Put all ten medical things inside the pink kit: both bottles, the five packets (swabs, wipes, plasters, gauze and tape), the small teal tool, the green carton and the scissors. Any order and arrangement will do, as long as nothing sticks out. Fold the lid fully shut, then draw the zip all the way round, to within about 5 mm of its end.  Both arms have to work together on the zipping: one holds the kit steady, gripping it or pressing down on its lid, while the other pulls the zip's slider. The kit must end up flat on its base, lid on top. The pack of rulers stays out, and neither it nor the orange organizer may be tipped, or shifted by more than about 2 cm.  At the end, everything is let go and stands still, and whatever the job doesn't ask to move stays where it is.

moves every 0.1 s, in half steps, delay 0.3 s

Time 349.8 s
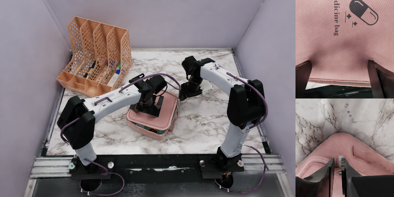C561 R546694360500600499529499404010 L497688336507597523596500470088

R500498500 L497522497
R501498498 L497522497
L497522497
L497522497
L497522497
L497522497
L497522497
L497522497
L497522497
L497522497
L497522497
L497522497
L497522497
R499504504498460499491 L499528498
R497512505498418499491 L500534500
R490510514496398499491 L499534498
R486510521492394498491 L497534497
R480510522490408497491 L497534497
R475510518491418496490 L497534497497500505500
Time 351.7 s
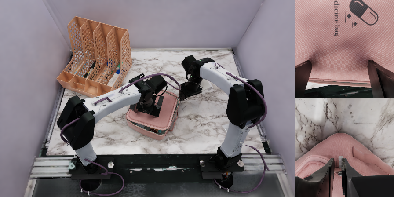C561 R546694361500600500543500410010 L497688336507597523596500470088

R465510516491432496490 L497534497497500505500
R459510516489444495490 L497534497497500505500
R449510520489456495491 L497534497497500505500
R441510520489464493491 L497534497495500505500
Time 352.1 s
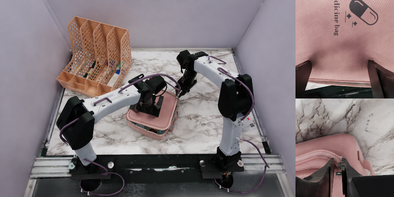C561 R542694366500600499574500433011 L497688336508597524596499470088

R432510523491478496491 L497534497495500505500
R420512529494490498491 L497534497497500505500
R403512545503500511491 L497534497497500505500
R388512557512506524491 L497534497497500505500
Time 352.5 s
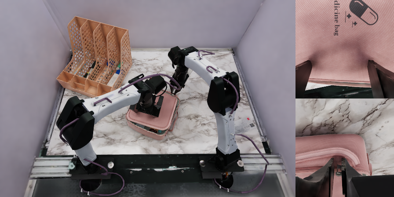C561 R535694370502600497588497452010 L497688336508597524596499470088

R375510564521504539491 L497534497495502505500
R365508574528502551491 L497534497495502505500
R363508571528498557491 L497534497495502505500
R361506571528494559491 L497534497495502505500
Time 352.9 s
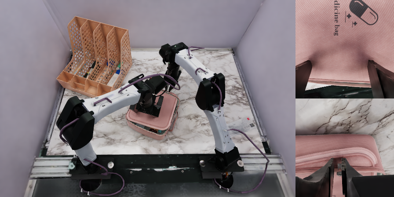C561 R527694375504600497591495459010 L497688336508597524596500471088

R365506564524490558491 L497534495495502505500
R374508556521484555491 L497534495495502505500
R380508547519478553491 L497534495495502505500
R385508544520474551491 L497534497495502505500
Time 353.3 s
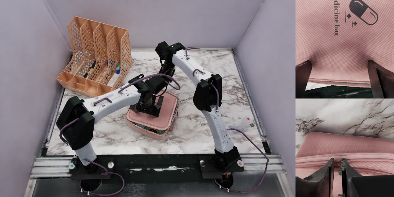C561 R517694380489599505592512462010 L497688336508597524596500471088

R391510537523464547491 L497534497495502505500
R396510533526456544491 L497534497495502505500
R401510523532438542491 L497534495495502505500
R407510517539424539491 L497534495495502505500
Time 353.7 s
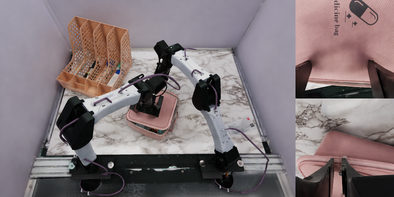C561 R509694383473596508592528471010 L497688336508597524596500471088

R409510507545412535491 L497534497495502505500
R410512497550404532491 L497534497495502505500
R418514489537426524491 L497534497495502505500
R428516483525450517491 L497534495495502505500
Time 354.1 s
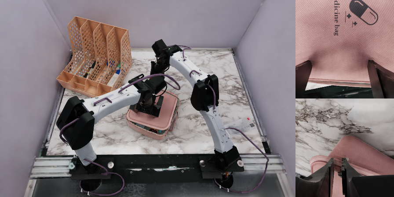C561 R501694386458590511590542496010 L497688336508597524596500471088

R445518481510470511491 L497534495495502505500
R461522483502482509491 L497534497495502505500
R470522488496488507491 L497534497495502505500
R474522489496492507491 L497534497495502505500
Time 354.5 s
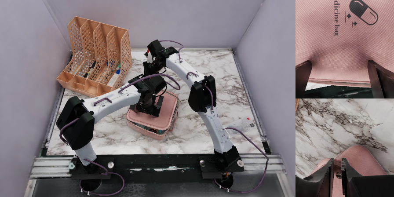C561 R493693385448585512583547529010 L497688336508597524596499471088

R474522489496492507491 L497534495495502505500
R474522489496492507491 L497534495495502505500
R474522489496492507491 L497534497495502505500
R476522489496492507491 L497534497495502505500
R479522492495494505491 L497534497495502505500
R481520493495496505491 L497534495495502505500
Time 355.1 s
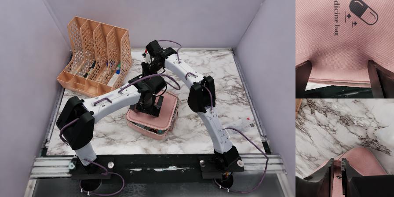C561 R492693385447584511582548532010 L497688336508597524596499471088

R483520493495496503491 L497534495495502505500
R489520493 L499532496495502505500
R491520494 L499532496495502505500
R493520494 L499532496495502505500
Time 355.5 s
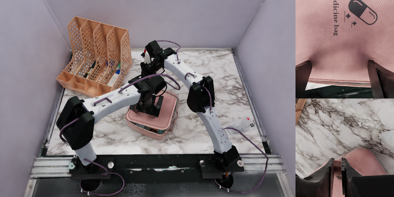C561 R490693385444582510580550534010 L497688336507597524596500471088

R495520495 L499532496495502505500
R495520495 L499532498495504505500
R495520495 L499532498495504505500
R495520495 L499532496495504505500
R495520495 L499532496495502505500
R495520495 L499532496495502505500
R495520495 L499532498495502505500
R495520495 L499532496495504505500
R499504498501500498491 L499532496495504505500
R502488499502500501491 L499532498495504505500
R499480504503500503515 L499532496495502505500
R496474507507500506515 L499532496495502505500
R494460515512500509516 L499532496495502505500
R496442530518504511500 L499534498495504505500
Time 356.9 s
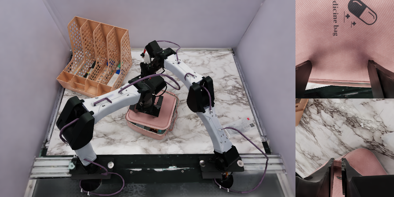C561 R490693384443582509579551535010 L497688336507597524596500472088

R504422532520506511500 L499534498495504505500
R508402533523508514500 L499534498495504505500
R508382531527508515500 L499534496495502505500
R508364531528506518500 L499534496495504505500
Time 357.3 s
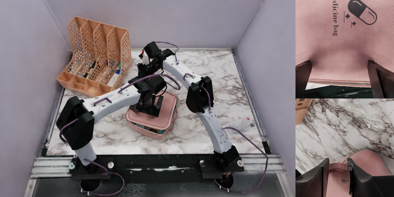C561 R487693383441580506576554536026 L497688336507597524596500472088

R522352525527506515518 L487510486491502510500
R535340517526506513518 L476488475486502515500
R552336514524506511539 L477466477486502513500
R569350514520508503527 L480444480489504511500
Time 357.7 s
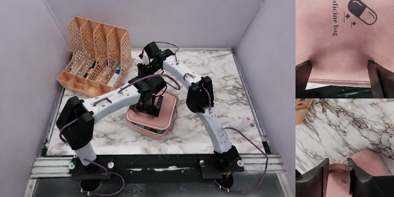C561 R487693383440580506576554537028 L497688336507597524596500472088

R567368520520510503529 L474428474495504505500
R567390528518514501512 L469420469
R557408534518514501508 L454426455501502498500
R547412533520514503500 L447422449503504495500
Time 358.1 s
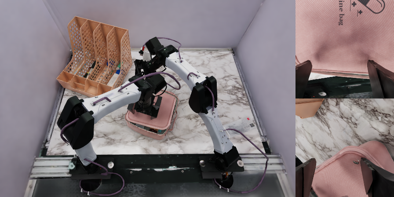C561 R488683380437577506573556540070 L494685333502598519596504472088

R539412533522512504500 L459436458506504493500
R535412532522512504500 L471456468504504493500
R536414534522512504500 L487478480
R534412534522512504500 L493492488
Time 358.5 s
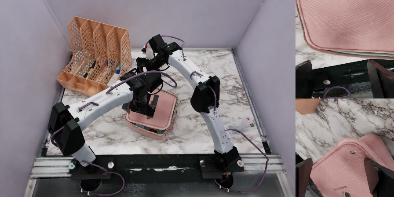C561 R491681381438578505573556539080 L489675329503598521596503472088

R536414534522512504500 L498494491
R533418531522512504500 L500492494
R527434522518510503500 L500492494
R515454512514506502500 L502492494
